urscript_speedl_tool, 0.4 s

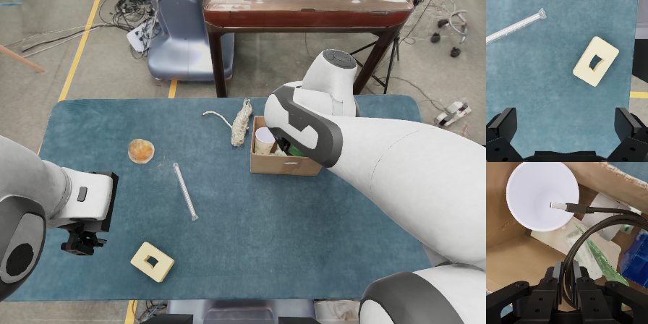R 125 715 355, -18 98 -8, 92 20 35, 8. L -287 545 104, 0 100 1, 0 1 -100, 85. Camera 863, -1 92 39, 100 1 0

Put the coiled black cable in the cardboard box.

speedl(in_tool([0.001, 0.000, -0.001, 0.01, 0.00, 0.00]), a=5) # right
rq_move(186) # right
speedl(in_tool([0.000, 0.000, 0.000, 0.00, 0.00, 0.00]), a=5) # left
rq_move(0) # left
